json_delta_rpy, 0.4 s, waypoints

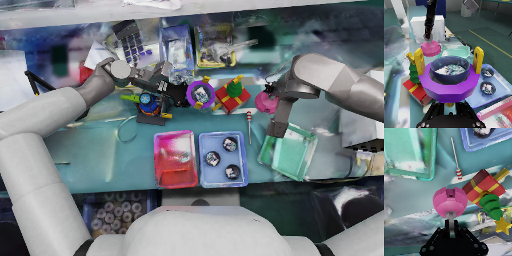R 436 -248 205, 29 -11 -95, 28 96 -3, 9. L 425 16 178, -24 -90 -36, -97 26 0, 20. Camera 138 3 855, 27 4 -96, 1 -100 -4

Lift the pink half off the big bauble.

{"right": {"position": {"x": 47.3, "y": -42.8, "z": -78.8}, "rotation": {"roll": 0.4, "pitch": -1.5, "yaw": -2.9}, "grip": 0.00}, "left": {"position": {"x": 0.2, "y": 0.1, "z": 0.0}, "grip": 0.00}}
